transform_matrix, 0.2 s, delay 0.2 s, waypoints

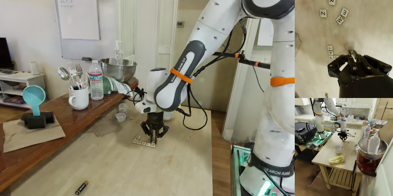R 446 -36 17, 0 0 -100, -100 -7 0, 17. Camera 209 639 517, 36 -86 -37, -92 -40 4
matrix: 0.069 -0.998 -0.002 0.446 -0.998 -0.069 -0.002 -0.036 0.002 0.002 -1.000 0.017; gripper: 0.017

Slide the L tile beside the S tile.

matrix: 0.071 -0.997 -0.003 0.441 -0.997 -0.071 -0.009 -0.039 0.009 0.004 -1.000 0.017; gripper: 0.007
